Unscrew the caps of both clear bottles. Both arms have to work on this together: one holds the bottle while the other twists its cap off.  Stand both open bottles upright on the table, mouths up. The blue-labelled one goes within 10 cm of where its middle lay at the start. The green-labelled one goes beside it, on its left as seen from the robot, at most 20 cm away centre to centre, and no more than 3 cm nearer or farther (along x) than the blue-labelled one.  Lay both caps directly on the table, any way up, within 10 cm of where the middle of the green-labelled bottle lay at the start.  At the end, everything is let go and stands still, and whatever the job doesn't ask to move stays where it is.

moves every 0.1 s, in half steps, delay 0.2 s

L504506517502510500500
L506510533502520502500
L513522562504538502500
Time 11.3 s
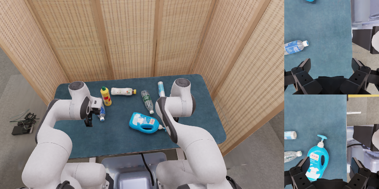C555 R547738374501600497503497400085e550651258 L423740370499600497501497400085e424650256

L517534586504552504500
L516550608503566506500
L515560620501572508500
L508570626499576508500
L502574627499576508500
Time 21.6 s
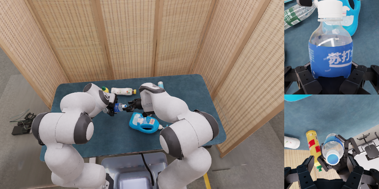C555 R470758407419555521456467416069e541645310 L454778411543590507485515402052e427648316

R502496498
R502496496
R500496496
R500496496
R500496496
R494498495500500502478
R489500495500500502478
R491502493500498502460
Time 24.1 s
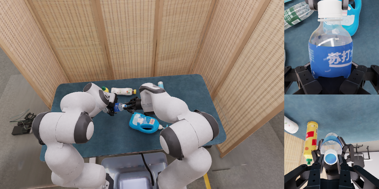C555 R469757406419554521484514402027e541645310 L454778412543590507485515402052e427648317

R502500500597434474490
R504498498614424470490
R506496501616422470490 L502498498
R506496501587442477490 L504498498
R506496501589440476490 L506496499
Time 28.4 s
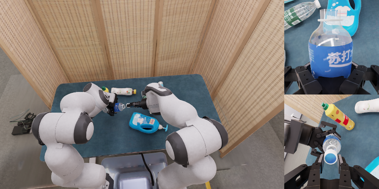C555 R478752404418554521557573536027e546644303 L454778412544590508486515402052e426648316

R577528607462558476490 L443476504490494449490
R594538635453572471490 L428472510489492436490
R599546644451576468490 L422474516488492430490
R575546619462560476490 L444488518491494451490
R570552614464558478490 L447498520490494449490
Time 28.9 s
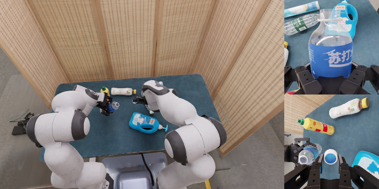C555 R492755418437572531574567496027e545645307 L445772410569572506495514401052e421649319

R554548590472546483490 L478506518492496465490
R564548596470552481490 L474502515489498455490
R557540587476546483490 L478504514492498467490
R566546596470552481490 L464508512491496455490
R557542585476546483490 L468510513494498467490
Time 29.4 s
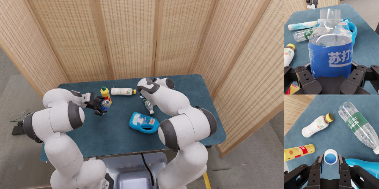C555 R502762433458586530575551459027e540648319 L437771412585552507502510400052e412654328

R566552598468554480490 L458516512491496455490
R549546582473544485490 L469516511492498465490
R560566597464556478490 L471532511490498461490
R568588610457568473490 L469550511491498457490
R568624610451576468490 L479564508492498463490
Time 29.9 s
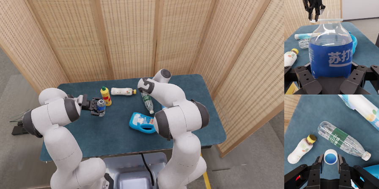C555 R514769445477595523562532429027e536655332 L430773412595531509507505400052e404662337

R562654609451576467490 L485578508493500471490
R539668585467552474490 L493570507494502483490
R519668562482530482490 L501552508495502489490
R506640541493512489490 L503528508497504494490
R501606526498506496490 L501510506498504496490
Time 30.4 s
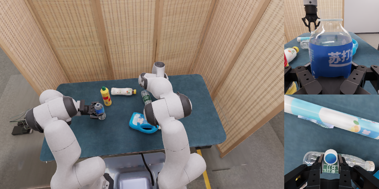C555 R524793458498600501531501405027e527672350 L428785412598517510510501401052e396674346

R497564524 L500502504
R497536524504504504490
R495518524503504506490 L500504500
R498512522503504506490 L500504500
R496508522503504506490 L500504500
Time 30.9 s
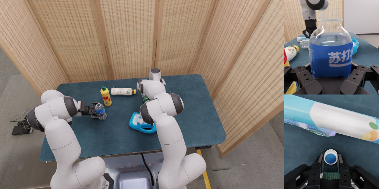C555 R525808459503600498530497405027e523684358 L428786414598516510510502400052e396677349

R496510520503504506490 L500504498
R496510518503504506490 L500504498
R496510518503504506490 L500504498
R496510518504504504490 L498504496
R496510518504504504490 L498504496
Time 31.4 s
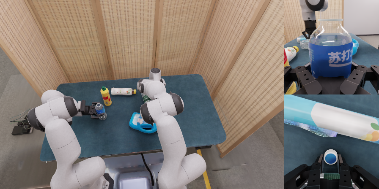C555 R525808459502600498530498405027e524684359 L428786414599514509509502400052e395678349

R496508516504504504490 L498504496
R497508512 L498504496
R499504508 L498504496
L498504496
L498502496
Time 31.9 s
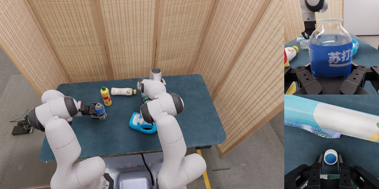C555 R524809461500600500528499404027e524685360 L428786414599514509509501400052e395678349

hold
hold
hold
R500500498500498500519 L500502498500500502533
R500500498500498500519 L500502498500500502533
R500500498500498500519 L500502500500500500533
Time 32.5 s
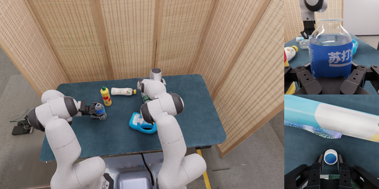C555 R524809461500600500528500404027e524685360 L428786414599514508509500400052e395678349

R500500498500498500513 L502502500500498500525
L504498504500498500513
L506496505
L503494506
L503494506
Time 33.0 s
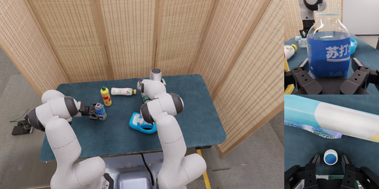C555 R524809461500600500528500404047e524686360 L427787413599515508508500400085e395678349

L501494506
L501494506
L501494506
L501494506
R500472500 L481480504
R500446500 L460466500
R500402496500502502500 L428434496502502502500
R501362490498502504500 L403406489504504504500
R508334461492506517500 L449384486514520520500
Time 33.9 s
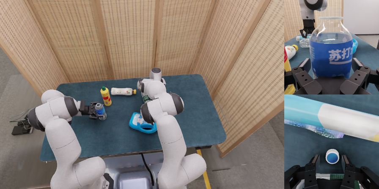C555 R524806463499600501528502404047e525683358 L425785414598516509509500400085e396675347

R515318433489510529500 L507372487524532535500
R528332392485516545500 L581378491529542545500
R536350357484520557500 L633390494532546554500
R539376327483520563509 L664412492534548556500
R539396307483520565509 L670430486534546558500
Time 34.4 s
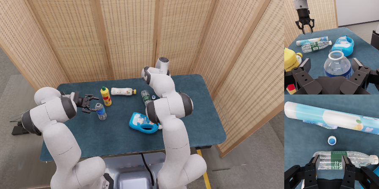C555 R527776458480598499521503402047e534668348 L425764417594534498492515401085e403664338

R534412297483520565514 L658452487534546556500
R531422292485522565506 L644468492534544556500
R529430292485522565511 L631488500534544556500
R529436292485522565506 L626504510534542556500
R525444306486520559507 L622524521534544556500
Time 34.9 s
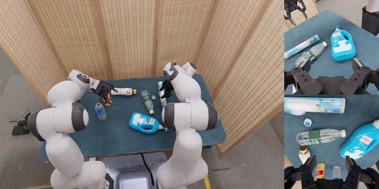C555 R536758429442581496506500400061e549652328 L458751420573567486457528414085e421652325

R521452323488518553500 L621536531534544554500
R509464360491514541500 L618552545534544554500
R500472391492510533500 L616568557534544554500
R490482428494504521500 L615590569532544554500
R483490454495502511500 L616610579530544554500
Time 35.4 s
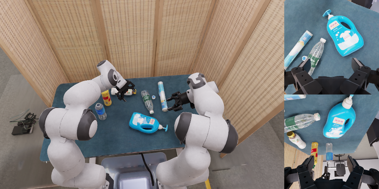C555 R544750402420560501495495400068e556646311 L484754424540591490427526437085e432652324

R481496470495500506500 L613632585531544552500
R481498474495498506500 L611646589529542551500
R483498476496498504500 L586650582523534543500
R483498474496498504500 L562648575520528536500
R484498478 L529628566513518526500
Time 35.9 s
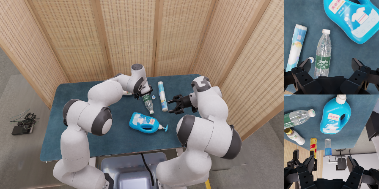C555 R544749399417556501494494400068e557645308 L508772434509600504408510463085e445662336

R488496483 L506610555510512519500
R493496489 L487578545506506515500
R496496496 L480556536505504513500
L479534526503504510500
L482520520503502508500
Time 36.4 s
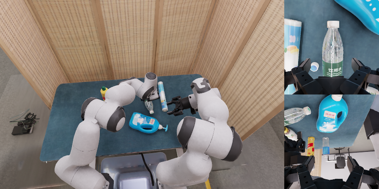C555 R542749396416555500495493400068e557645306 L515791440501600509405503470085e455675346

R504504502 L484516516501502508500
R504504502 L484516514501502508500
R504504502 L483518512501502508500
R504504502 L481518512501502508500
R504504502 L483518510501502508500
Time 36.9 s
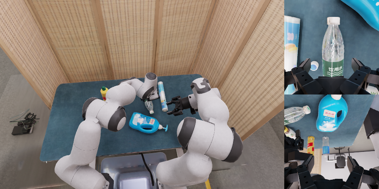C555 R541748396416555500495492400068e557644305 L514791441500599510404503471085e455677347

R506504503 L489514507
R506504503 L496508504
R506504503
R506504503 L500496498
R504504502 L498494498
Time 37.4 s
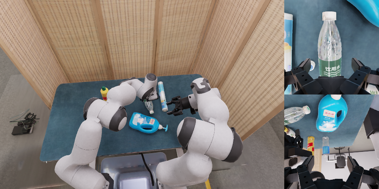C555 R541748396416555500495492400068e557644305 L513794443497599511404500472085e456678348

R504502502 L498494498
R504502502 L496496498
R502502504 L496498496
L496498496
L498498496
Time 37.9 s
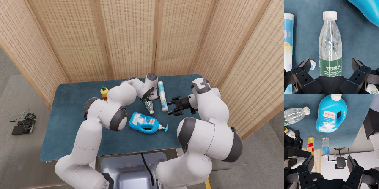C555 R542749396417555500495492400068e557645305 L513794443497599511404500472085e456678348

L498498496
L498498496
L498498496
L498498496
L498498496
L498498496
L498498496
L498498496
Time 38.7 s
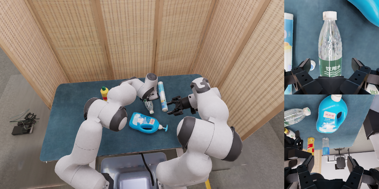C555 R542749397417556500495492400068e557645306 L513794443497599511404500472085e456678348

L498498496
hold
hold
hold
hold
hold
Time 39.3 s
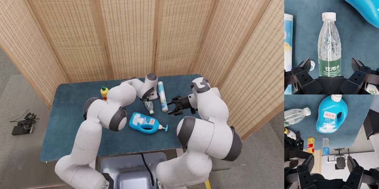C555 R542749397417556500495492400068e557645306 L512793442496599511404500472085e456678347

hold
L502518504
L501532506
L503558510
L504580519
L505590525
L509592529
L510576533
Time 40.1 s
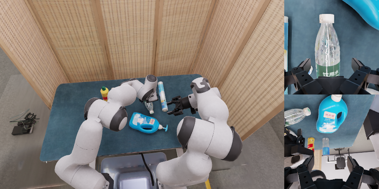C555 R542749397417556500495492400068e557645306 L511800441495599509404498472085e457680349

L512558536
L512538534
L512526534
L511516529
L511512527
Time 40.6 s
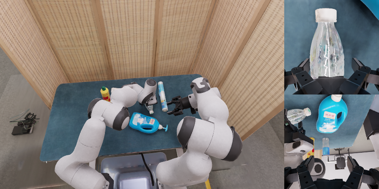C555 R542749397417556500495492400068e557645306 L511810442495600508404498472085e458686352

L509512527
L509514525
L509514525
L508514521
L506512517502500498460
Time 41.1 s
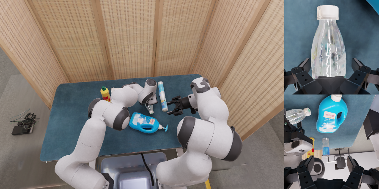C555 R542749397417556500495492400068e557645306 L512810443496599509404499472085e459687352

L503508508500500498460
L502502504500500498460
L500496500500500498460
L498494498500500500460
L498494498498500500460
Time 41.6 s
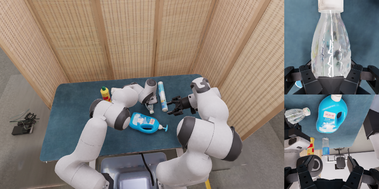C555 R542749397417556499495492400068e557645306 L513812445497599511404500472051e459690354

L496494496498500500460
L496494496498500500460
L497496494
L499496494
L499496492
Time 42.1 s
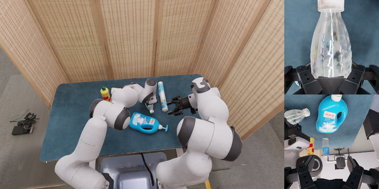C555 R542749397417556500495492400068e557645306 L513812446497599511404500471051e459689354

L501496492
L499472492
L499450492
L497408492496496498490
L495376487492490497490
L481360472485472490490
L471358457478454483490
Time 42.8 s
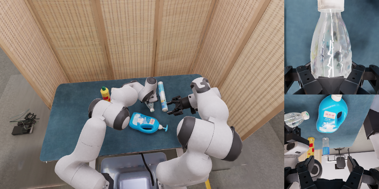C555 R542749397417555500495492400068e557645306 L513803447497599511405500470051e457685351

L453380436474442479490
L438404423472438479490
L428432408470436479490
L423450399470436479490
R480490500 L417462390470434479490
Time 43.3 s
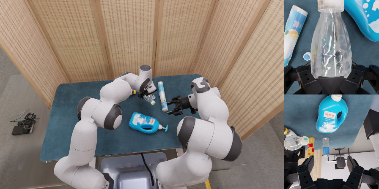C555 R542749397417555500495492400068e557645306 L506779440507600497419504441051e448670344

R457482503 L416468386470434479490
R417470507 L410472382470434481490
R382462509 L409474379470434481490
R354462510 L405478375472434481490
R338466508496504496500 L403482375472434479490
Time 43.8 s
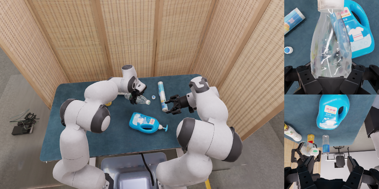C555 R534745398415553499496493400068e556644304 L490773423524596485449499414051e438658333

R332484506496504496500 L410486382476438481490
R333502504497504494500 L417490394478444483490
R359530501497504494500 L435492416483454488490
R381550499497504494500 L453494436487464491490
R418556499494506495500 L476494461492476495490
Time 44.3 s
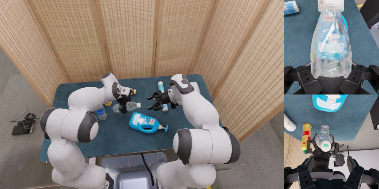C555 R502740400415553499497494400068e553643299 L474771404541589482481489402051e430649319

R441558504494506495500 L492494481496486496490
R463554508494504495500 L501494492498490498490
R475548511496502496500 L504496498498492498490
R483538510 L504496500498492498490
R489530511 L504496500498494498490
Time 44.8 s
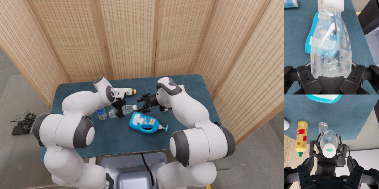C555 R490745399415553500496492400068e550643301 L471770399543588482488486402051e429647313

R493524513 L502496500
R494522513
R494522513
R493520511
R493516509
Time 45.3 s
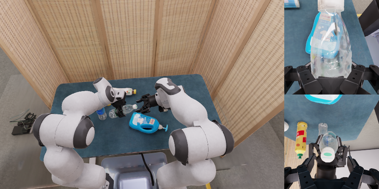C555 R489747399416554500495492400068e549644303 L471770399545588483491485402051e429647313

R495508508
R499502508
R501498506
R502496502
R502496498
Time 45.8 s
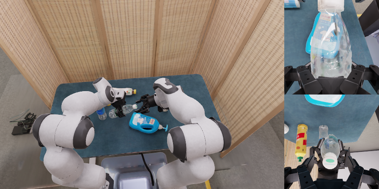C555 R488750400417555499495492400068e548644305 L471770399545588483491485402051e428647313

R502496496
R502496496
R502496496
R502496496
R502496496
R502496496
R502496496
R502496496
R502496496
R502496496
R502496496
R500496496
R500496496
R501498494
R501498494
R501500494
R501502494
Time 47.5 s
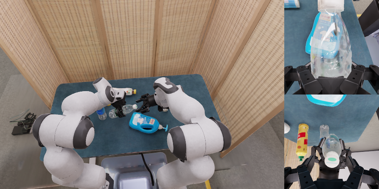C555 R489749401417555500495493400068e548644305 L471770399545588483491485402051e428647313

R500502496
hold
hold
hold
hold
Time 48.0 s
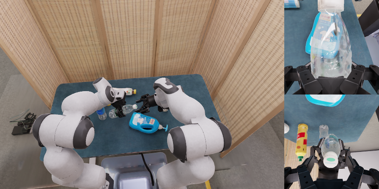C555 R489749400416555500495492400068e549644304 L471770399545588483491485402051e428647313

R498498498500502500479
R498494496502502500479
R498496496502502500460
R498496498502502500460
R498498500500502500460
R496500498500502500469
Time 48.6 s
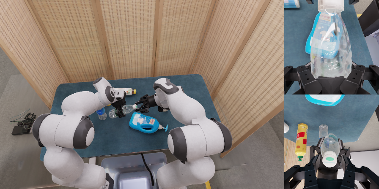C555 R489749400416555500495493400031e549644304 L471770399545588482490485402051e428647313

R496500498500500500470 L500502504
R496500498500500500470 L500502504
R496500498500500500470 L500502504
R496500498 L500502504
R496500498 L500502504
R496500498 L500502504
R496500498 L500502504
R496500498522486498490 L500502504
R496500498542472499490 L500502504
R496500498579448499490
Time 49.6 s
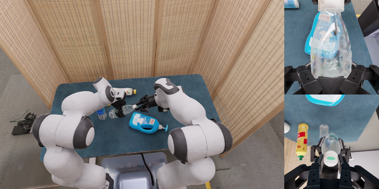C555 R489748400416555501496494400030e549644303 L471770398545588482490485402051e428647313

R496500498603432499490
R496500498615424499490
R496500498589440500490
R498500498593438498490
R500498496603432499490
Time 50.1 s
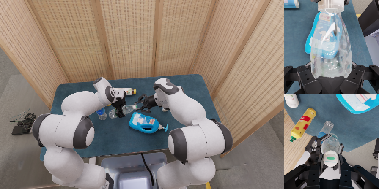C555 R489748400416555501531549418030e549644303 L471770399545588482490485402051e428647313

R502498496619420499490
R504496496621418497490
R504496496591438498490
R505496494593436498490
R503498492601430497490
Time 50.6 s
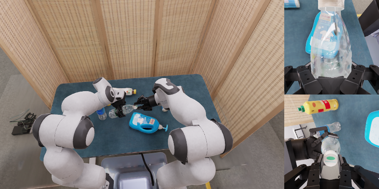C555 R489748400416555502554583485030e549644303 L471770399545588483491486401051e428647313

R505498492617418497490
R503498492609424496490 L502500496
R505498492597432497490 L502500496
R517490494563454497490 L502500496
R527482493534472498490
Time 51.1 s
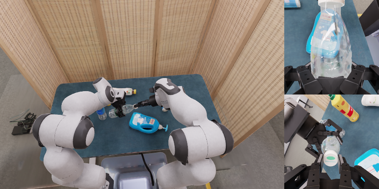C555 R490748400416554503545566560030e550644302 L471770399545588483491486401051e428647313

R537476494514484498490
R541472492506490499490
R537476494504492498490
R534484498502494496490
R530494499500496496490
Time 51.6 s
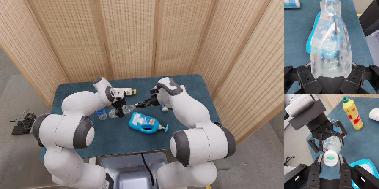C555 R493744399416554502538557573030e551643300 L471770399545588483491486401051e429647313

R526502501
R522506500
R522506500498496496490
R520506502498496496490
R520504502
R518502504
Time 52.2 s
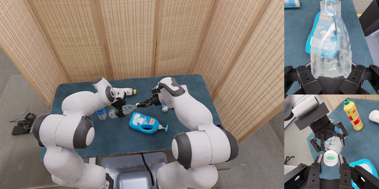C555 R495743399416554502538556574030e552643298 L471770399545588483491485402051e429647313

R513500507
R505498509
R499498508
R495498508
R495502506
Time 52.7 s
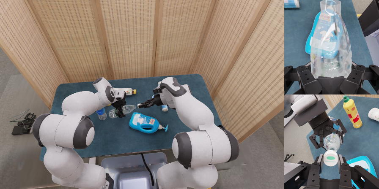C555 R497743399416555501537555574030e552643298 L471770399545588483490485402051e429647313

R496504504
R498506502
R498506502
R496506502
R496506502
